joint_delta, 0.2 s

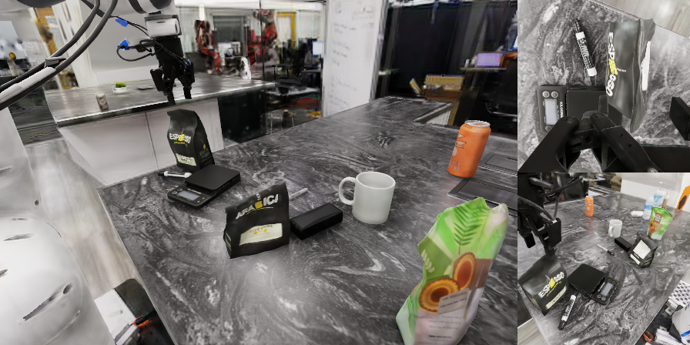R joints 0 3 37 -96 -4 100 117, 475 338 240, 4 -1 -100, 99 17 4, 58. Camera 34 -383 390, 65 61 -45, 66 -75 -5

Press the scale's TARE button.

R465378457391586503416474
